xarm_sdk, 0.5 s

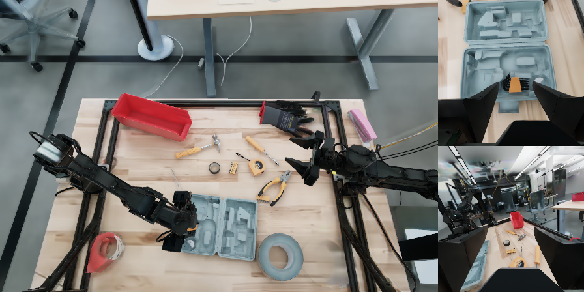R 65 -228 209, 32 95 5, 92 -30 -25, 80. L -144 98 52, -6 -47 -88, -99 13 0, 64. Camera -309 -19 1014, 43 2 -90, 1 -100 -2
right.set_servo_cartesian([64.9, -227.6, 209.0, -78.4, -75.5, -29.9])
right.set_gripper_position(850)
left.set_servo_cartesian([-143.7, 97.5, 52.2, 179.8, -28.1, -97.2])
left.set_gripper_position(683)

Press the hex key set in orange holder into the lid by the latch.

right.set_servo_cartesian([65.0, -227.7, 209.2, -78.2, -75.4, -30.1])
left.set_servo_cartesian([-143.5, 97.7, 28.6, 179.9, -27.9, -97.0])
left.set_gripper_position(684)
